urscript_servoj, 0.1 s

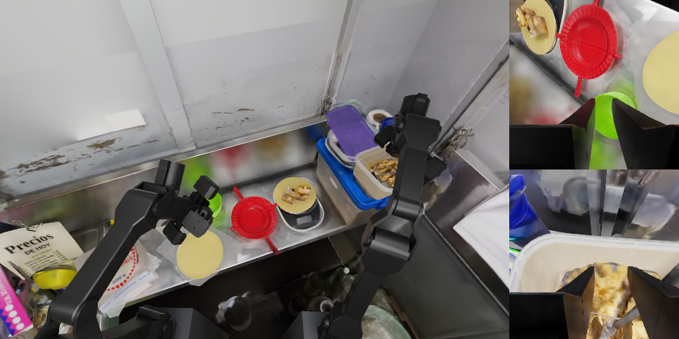R joints -22 120 131 -71 23 31, 432 -474 254, 29 -53 -80, -86 -51 3, 30. L joints -13 73 68 -56 16 116, 285 117 197, 38 -37 -85, -62 57 -53, 15. Camera -44 -46 814, 62 4 -79, 3 -100 -3
servoj([-0.3849, 2.0864, 2.2893, -1.2477, 0.3928, 0.5367]) # right
rq_move(166) # right
servoj([-0.2222, 1.2731, 1.1787, -0.9844, 0.2824, 2.0270]) # left
rq_move(211) # left

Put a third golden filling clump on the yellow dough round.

servoj([-0.3808, 2.1049, 2.2964, -1.2662, 0.4001, 0.5923]) # right
rq_move(205) # left
